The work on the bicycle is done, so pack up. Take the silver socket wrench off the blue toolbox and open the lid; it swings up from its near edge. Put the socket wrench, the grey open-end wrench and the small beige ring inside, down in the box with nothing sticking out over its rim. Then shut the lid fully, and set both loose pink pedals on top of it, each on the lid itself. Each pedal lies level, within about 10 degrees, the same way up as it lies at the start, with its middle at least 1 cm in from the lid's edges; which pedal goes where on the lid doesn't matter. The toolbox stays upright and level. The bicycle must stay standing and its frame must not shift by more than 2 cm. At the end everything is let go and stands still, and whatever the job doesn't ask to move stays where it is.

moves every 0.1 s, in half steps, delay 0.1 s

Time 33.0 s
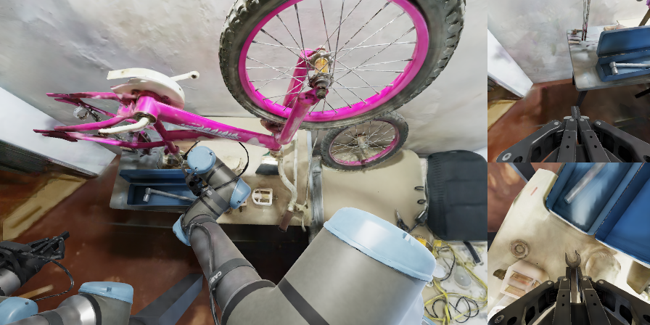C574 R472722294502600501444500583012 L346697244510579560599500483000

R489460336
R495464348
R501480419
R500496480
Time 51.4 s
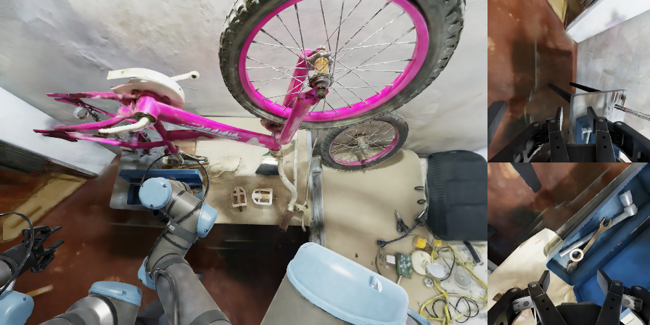C574 R452712277499599512434491575081 L345690244499589547499453588046

R577508471496528500500
R523502493498508500500
hold
hold
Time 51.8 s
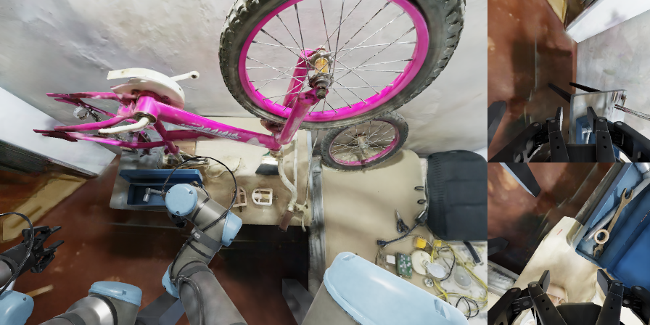C574 R462713274500600510444492582081 L345690244499589547499453588046

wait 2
R533504510498512500500
R612510531494540501500
R711516546488574503500
R768518540486594504500
R758516517487592506500
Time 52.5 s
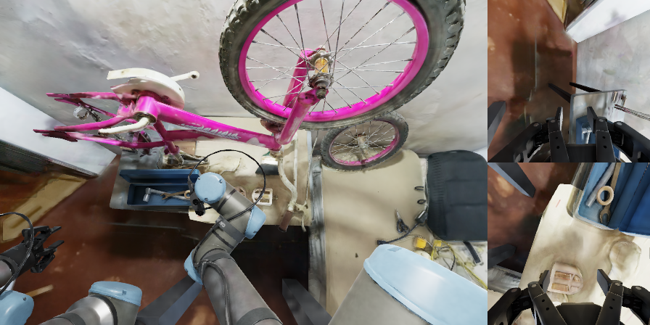C574 R492715280501600504477497597081 L345690244499589547499453588046

R681510499490568503500
R586504494494534503500
R520500498498508500500
hold
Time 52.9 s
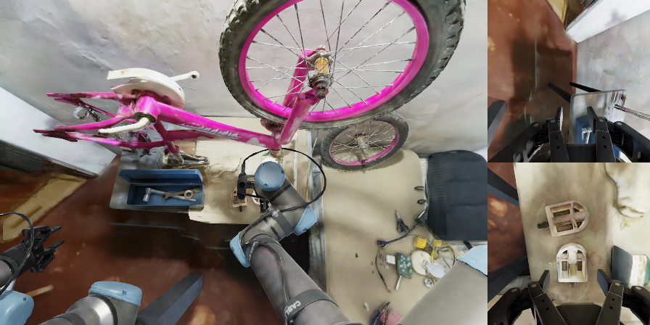C574 R515716280500600499507501600081 L345690244499589547499453588046

hold
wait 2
L503500506
L509502525
L521506556496500500500
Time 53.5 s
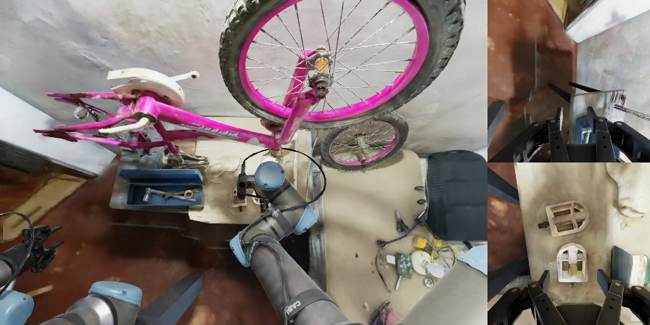C574 R515716280500600499506501600081 L345690244499588547499453588046

L536512586494502499500
L553516611494502499500
L571518627
L590520639498500502500
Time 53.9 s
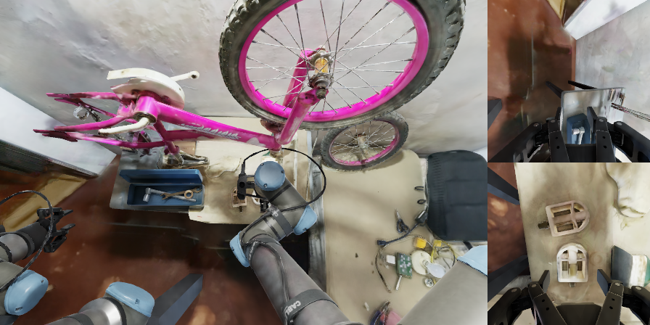C574 R515716280500600499506501600081 L352692260500590544499456590046

L609520641
L624520635502500502500
L629520620
L622518599506500499500
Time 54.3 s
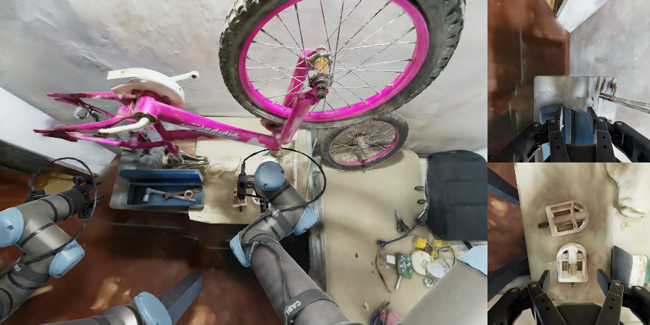C574 R515716280500600499506501600081 L372695285499590544500456590046

L601514575
L568508545504500498500
L531504521
L508502503
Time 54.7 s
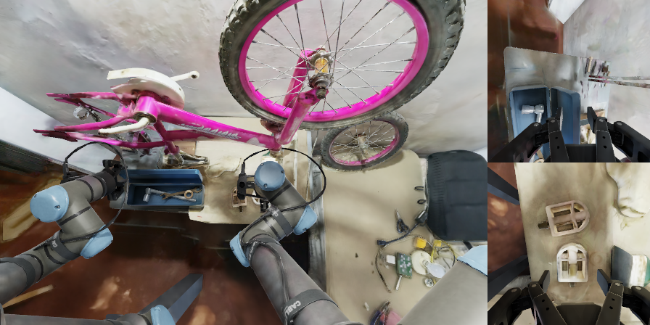C574 R515716280500600499506501600081 L388698297500589546499454589046

hold
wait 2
L504510504
L505518507
L503524510
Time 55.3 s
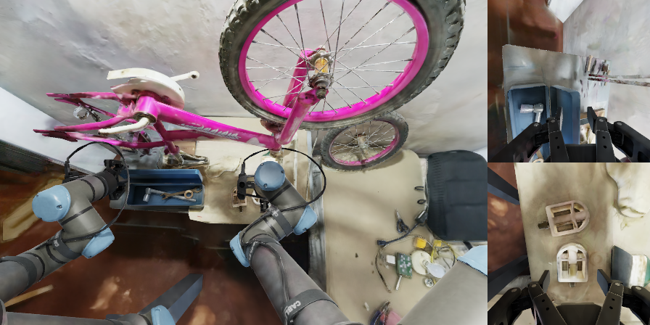C574 R515716280500600499506501600081 L389699298500589546499454589046

L501522510
L503524510
L503524512
L503524512
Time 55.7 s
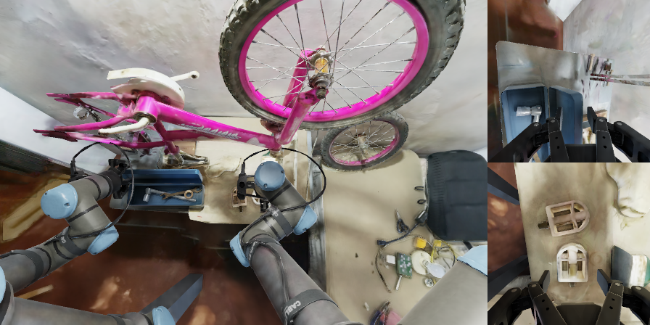C574 R515716280500600499506501600081 L389703300500589546499454589046

L503524512
L503524510
L503524510500502502500
L503514506
